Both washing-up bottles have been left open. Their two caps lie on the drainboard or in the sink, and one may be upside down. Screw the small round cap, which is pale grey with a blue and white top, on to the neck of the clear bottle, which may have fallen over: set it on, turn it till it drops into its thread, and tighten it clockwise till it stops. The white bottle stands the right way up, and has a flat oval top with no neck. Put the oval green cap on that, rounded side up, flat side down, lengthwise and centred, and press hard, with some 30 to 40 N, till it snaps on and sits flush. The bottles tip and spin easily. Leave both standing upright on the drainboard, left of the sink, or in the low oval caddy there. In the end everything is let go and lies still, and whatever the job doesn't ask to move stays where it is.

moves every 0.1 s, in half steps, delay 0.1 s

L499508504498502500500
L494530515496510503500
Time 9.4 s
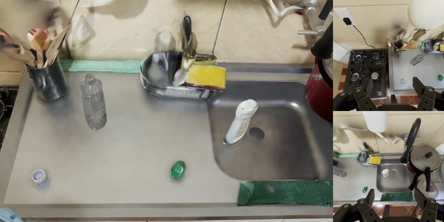C555 R584583348498588548600501502088 L399583344500587549600500500088

L489566532493524507500
L487604547488536512500
L493640556484548517500
L503670558480556517500
L521696553481566519500
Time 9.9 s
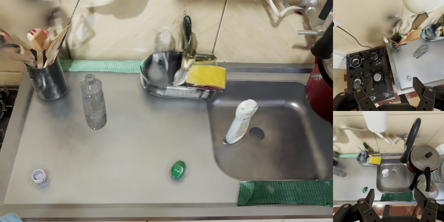C555 R584583348498588548600501502088 L397603353504591541597507476088

L539714540479570520500
L558726521477576520500
L571730499477578520500
L583724475477580520500
L587708450478578518500
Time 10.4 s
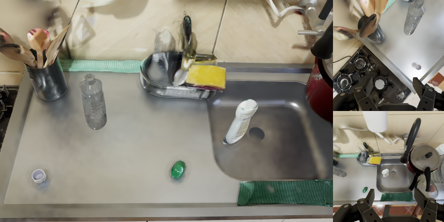C555 R584583348498588548600501502088 L408652358507597521566512426088

L584686432480574515500
L576660419482570513500
L566632417484562513500
L553602423485552510500
L539574437489538508500
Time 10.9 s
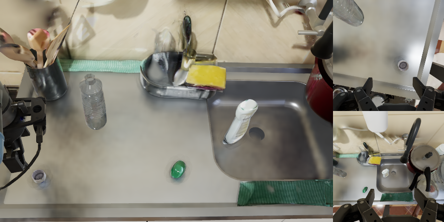C555 R584583348498588548600501502088 L425690342502600504516504401088

L524544460494524503500
L511518482498510502500
L501504496
hold
hold
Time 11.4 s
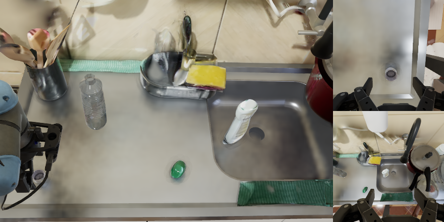C555 R584583348498588548600501502088 L429697336500600500502500400088

hold
L500510502500500500491
L499522504500500500491
L500520502500500498491
L500520500500500498490
L500518500500500500490
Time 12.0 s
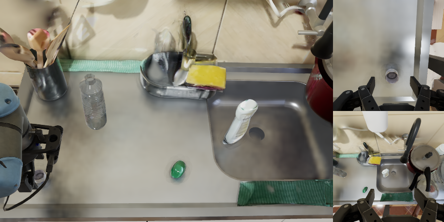C555 R584583348498588548600501502088 L429700336500600500502500400079

L500520500500500500491
L500518500500500500491
L500518500500500500491
L500518500500500500491
L500514500
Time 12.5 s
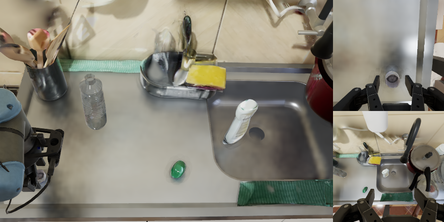C555 R584583348498588548600501502088 L429704336500600500502500400060

L502508500500500500460
L500504500500500500460
L500500500500500500460
L500500500498500500460
L500500500498500500467
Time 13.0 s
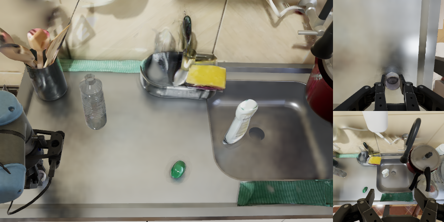C555 R584583348498588548600501502088 L429706336500600500502500400033

L500500500500500500467
L500500500500500500467
hold
hold
hold
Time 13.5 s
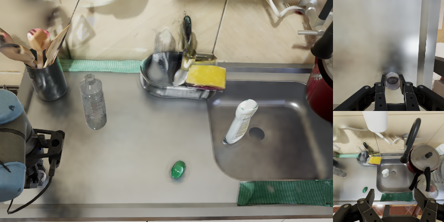C555 R584583348498588548600501502088 L429706336500600499502499400033

hold
L500488500
L500476500
L500478502
L500476502
L500474502
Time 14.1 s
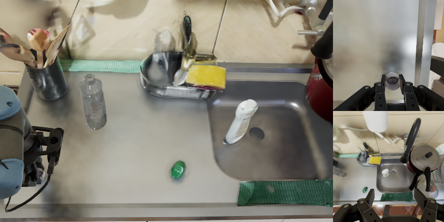C555 R584583348498588548600501502088 L429703336500600499502499400033

L500476502
L500490502
hold
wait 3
L502500502502502500490
L507500507506504501490
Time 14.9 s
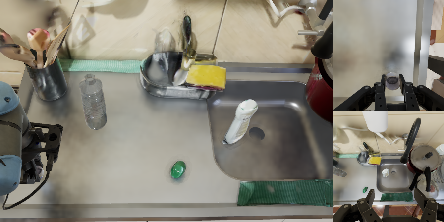C555 R584583348498588548600501502088 L429700336500600500502500400033

L518500513513506504490
L527498520517508505490
L538494524523510506490
L545488527527514506490
L555484526532516507490
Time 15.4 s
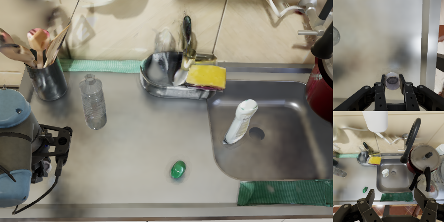C555 R584583348498588548600501502088 L435699340497599512496512401033

L563476524533516505490
L570470519535516505490
L573462515537516502490
L574458506536518500490
L573454501536516498490
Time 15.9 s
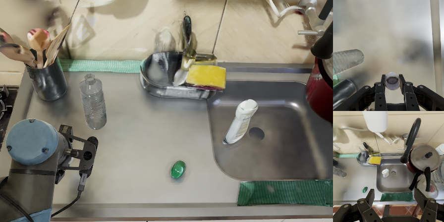C555 R584583348498588548600501502088 L449692345497592539483538409033

L568452495534516497490
L563452490532514495490
L555454487527512494490
L546460485521510495490
L534468486515508496490
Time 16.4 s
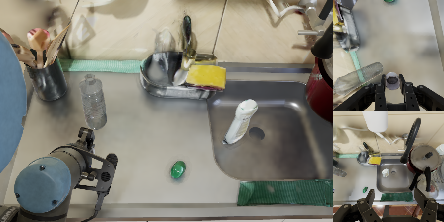C555 R584583348498588548600501502088 L464682344506579561475560424033

L521480491510504498490
L510492496
hold
hold
hold
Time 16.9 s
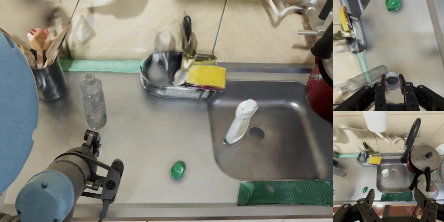C555 R584583348498588548600501502088 L468678342508575565474565428033

hold
L503496504502502498490
L513486508507502495490
L531472515517504491490
L548458521524506488490
L562446523530508485490
L572434517535510480490
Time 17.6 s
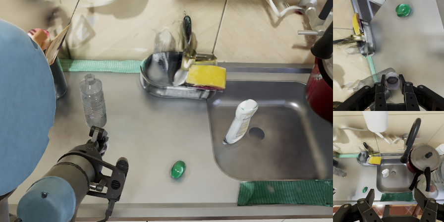C555 R584583348498588548600501502088 L474673345514567573476574437033

L580424509539512476490
L583420499540514471490
L583418487540516469490
L577420474538516470490
L569422465536516470490
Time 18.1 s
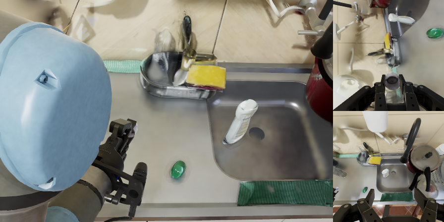C555 R584583348498588548600501502088 L490657346531541586487591462033

L562428458532514471490
L551438453528514473490
L539450455525512476490
L525464464517510481490
L517480477510506488490
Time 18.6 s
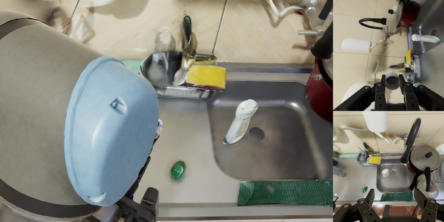C555 R584583348498588548600501502088 L504640336548508588506599488033

L506492489503502495490
hold
hold
hold
hold
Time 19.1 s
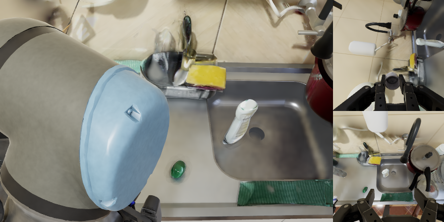C555 R584584348498588548600501502088 L505639334549503587510599490033

R496506501496498501500
R482524501486496500500
R464550500472492502500
R443576497456488505500
R427596489442486507500
R416606479429484509500
R406610466419486511500
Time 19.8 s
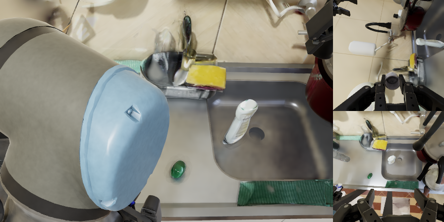C555 R575596347494597525600505508088 L505639334549503587510599490033

R400604457411490512500
R395594448405496513500
R392578446401502514500
R391564451399510512500
R389550463400516510500
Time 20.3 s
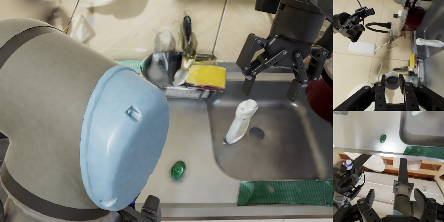C555 R550620336483584449598521503088 L505639334549503587510599490033

R389540477404522505500
R390534495407526501500
R392534511414530495500
R397540525421530490500
R406544531431530489500
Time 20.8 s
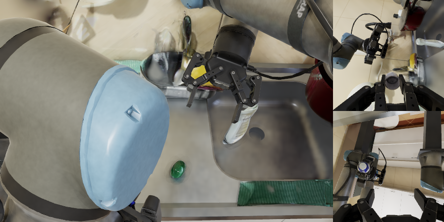C555 R528628333469535411595516473088 L505639334549503587510599490033

R418546533441526487500
R434544531455524487500
R449540526468516487500
R470526517481510493500
R487512508489504498500
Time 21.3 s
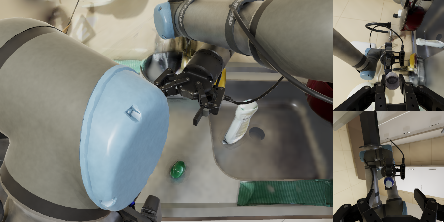C555 R510638340451499413587489452088 L505639334549503587510599490033

R496504503
hold
hold
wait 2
R487500482
R465500445
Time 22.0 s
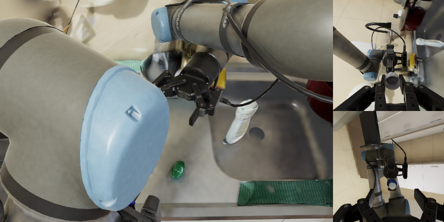C555 R509639340450496413586487451088 L505639334549503587510599490033

R456498428
R470498452
R492498485
hold
hold
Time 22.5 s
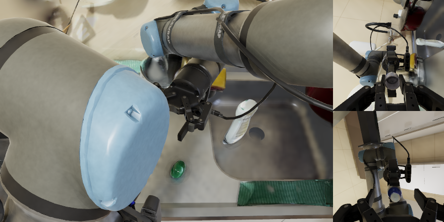C555 R503639331450496413586487451088 L505639334549503587510599490033

hold
R500498498500498498460
R500498498500498498460
R500498498500500500460
R500498500500500502460
R500500500500500500460
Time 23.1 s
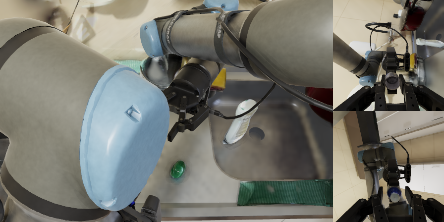C555 R503639331451496413586487452049 L505639334549503587510599490033

R500500500500500498460
R500502500500500498467
R500500500500500500467
R500500500500500500467
hold
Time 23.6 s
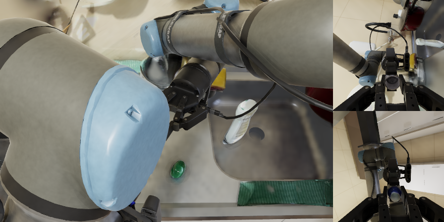C555 R503639331451497413586486451033 L505639334549504587510599490033

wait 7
L500498500500500500540
L500498500500500500540
L500500500500500500540
L500502500500502500540
L500502500500502500533
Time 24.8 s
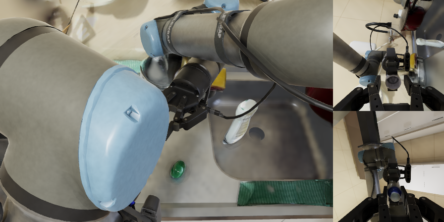C555 R503639331451497413586486452033 L505639334549503587510599491061

L500500500500500500520
L500500500500500500507
hold
hold
hold
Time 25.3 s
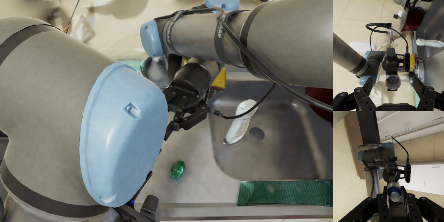C555 R503639331451497413586486451033 L505639334550503587510599491088

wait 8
R510498500509494509490
R532494507531478531490
R561494517556460558490
R578498534570446572490
R578506544568444568490
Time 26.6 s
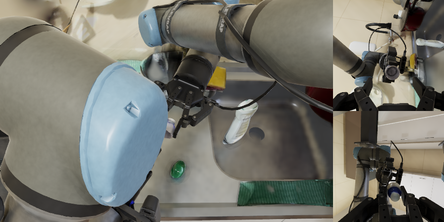C555 R510638333465507407593516466033 L505639334550503587510599491088

R557506542548458547490
R528504522524478523490
R507500505505494507490
hold
hold
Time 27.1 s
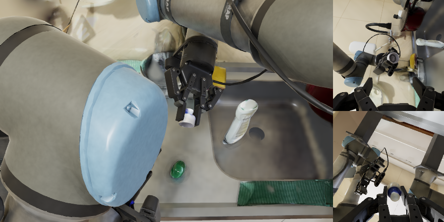C555 R519640339482525405589546496033 L505639334550503587510599491088

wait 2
L501502504
L500506510496498503500
L496512523493498505500
L492516536489498508500
L485522549485500508500
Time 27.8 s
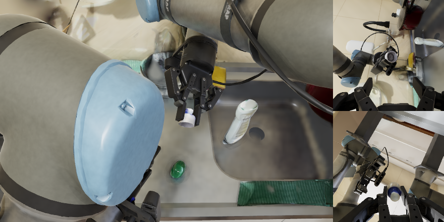C555 R519639338482525405589546496033 L504640336549507587508599488088

L482526555479498507500
L473532561475498508500
L466536564473496506500
L456542566468496505500
L449542563466496501500
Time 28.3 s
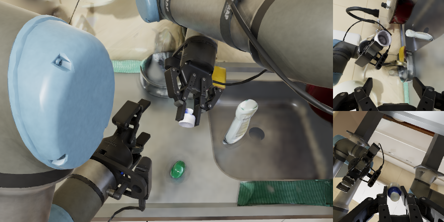C555 R519639338482525405589546496033 L499648350547526585502595470088

L440542556464496500500
L433542551461494496500
L430540544458492492500
L427536536459492486500
L423528526461490482500
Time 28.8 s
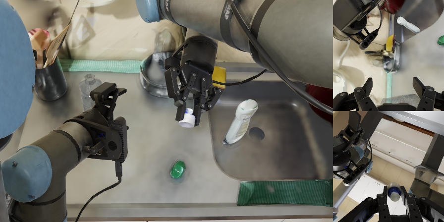C555 R519639338482525405589546496033 L485658361544549575506582443088

L424522518462490478500
L427514510461488474500
L430508505465488471500
L435500500469486469500
L439494498473484468500
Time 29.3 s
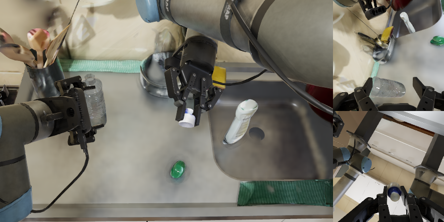C555 R519639338482525405589546496033 L468662364549561562526558423088

L445488497475484468500
L449484496477484469500
L455480497481486471500
L461480496485486472500
L467480497490488475500
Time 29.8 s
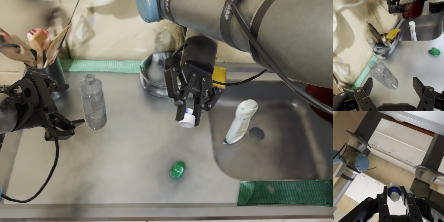C555 R519639338482525405589546496033 L456659364557559557547534419088

L473482498493490479500
L480486499494492485500
L488492500496494490500
L496496499
hold
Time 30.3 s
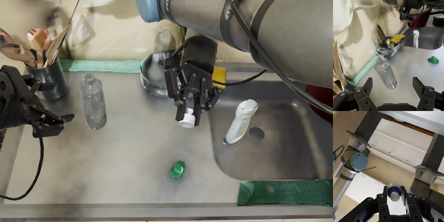C555 R519639338482525405589546496033 L451657363560554558556523421088

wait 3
L501502506500502498500
L501512518499504492500
L503528534496506486500
L505546546495508479500
L506562554494510473500
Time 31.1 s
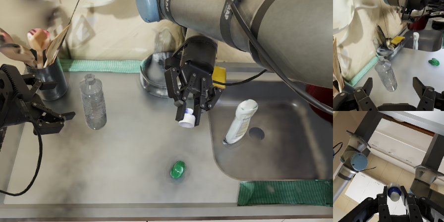C555 R519639338482525405589546496033 L452659367565551556556518419088

L506574554495510470500
L508582547495508470500
L512582537496508472500
L510570525497506478500
L508548515498504486500
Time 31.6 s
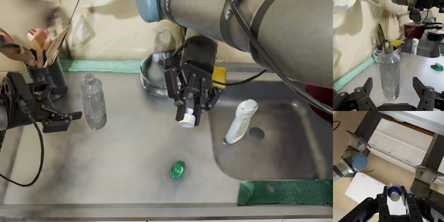C555 R519639338482525405589546496033 L453676377578537550553503415088

L505522505499500494500
L502506502
hold
hold
hold
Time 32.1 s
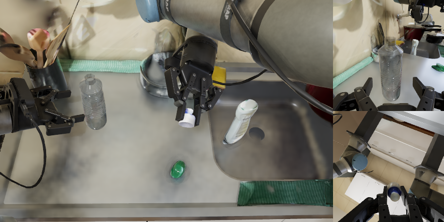C555 R519639338482525405589546496033 L454680379580534549552500415088

L507504505
L519512517
L538520533
L553524538
L556524534
L542518522
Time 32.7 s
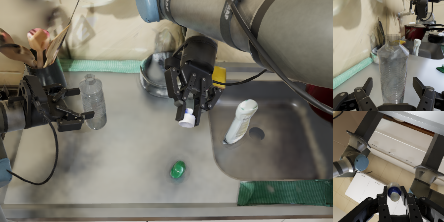C555 R519639338482525405589546496033 L459683383580534549552500415088

L522510511
L507502503
hold
hold
hold
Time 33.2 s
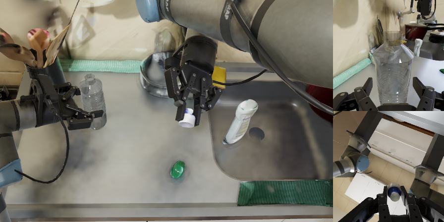C555 R519639338482525405589546496033 L465685386580534549552500415088

L500500500500502500460
L500500500500502500460
L500500500500500500460
L498498502500498500460
L500500500500500500460
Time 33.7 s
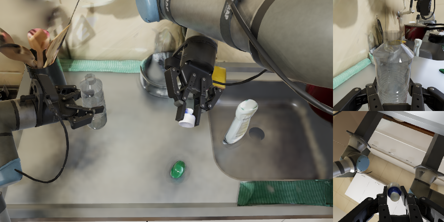C555 R519639338482525405589546496033 L465685386580534549552500415059

L500502500500502500460
L500500500500500500460
hold
hold
hold
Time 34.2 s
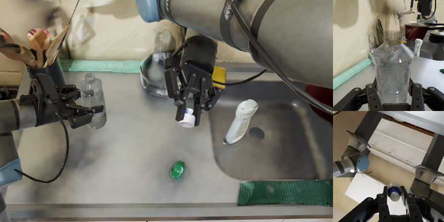C555 R519639338482525405589546496033 L465685386580534549552500415059

hold
L502488498
L500476500
L500478500
L500488502
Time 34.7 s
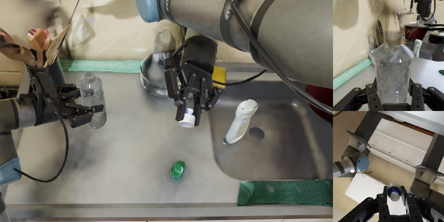C555 R519639338482525405589546496033 L465683386580534549552499415059

hold
hold
L503500493
L511502478504500499490
L521504456504498499490
L531504440506496497490
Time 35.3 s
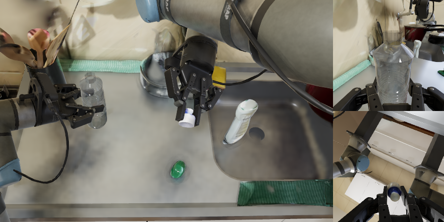C555 R519639338482525405589546496033 L466683384580534549552500415059

L534500436504496497490
L531498440503498495490
L522496458
L509498480
L501500496
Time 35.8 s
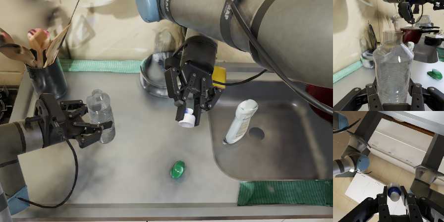C555 R519639338482525405589546496033 L472682372580531552554502416059

hold
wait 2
R498502500507496503490
R492510499521482515490
R482518499540464532490
R468524505554446548490
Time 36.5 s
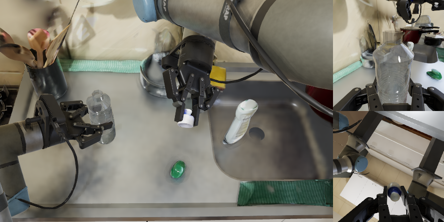C555 R518641339487531406586551505033 L472682371580530552554501416059

R454526517564434557490
R440520530568426558490
R429510540566426556490
R428498542558432549490
R435492537547444539490
